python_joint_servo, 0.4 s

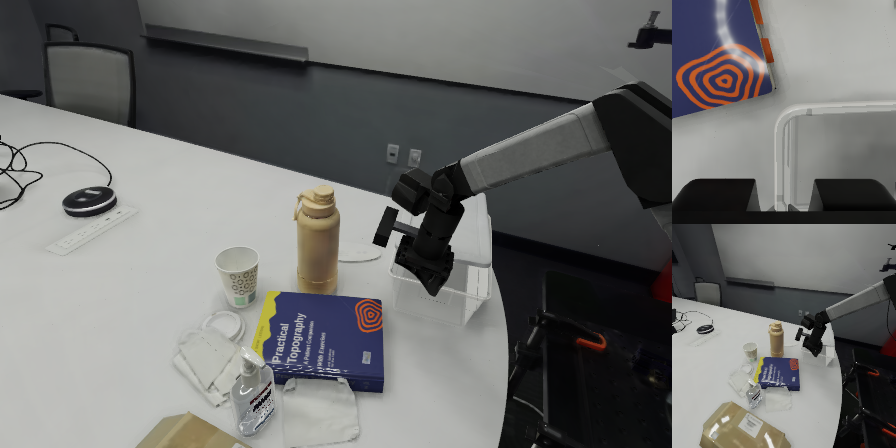R joints -24 134 93 -40 -2 -28, 384 -182 103, 15 -2 -99, 8 -100 3, 7. Camera 374 389 619, 30 -76 -57, -92 -40 4
arm.servo_j([-0.410, 2.340, 1.623, -0.706, -0.040, -0.492])
arm.gripper.move(0.007)

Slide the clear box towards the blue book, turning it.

arm.servo_j([-0.294, 2.279, 1.521, -0.658, -0.020, -0.102])
arm.gripper.move(0.000)
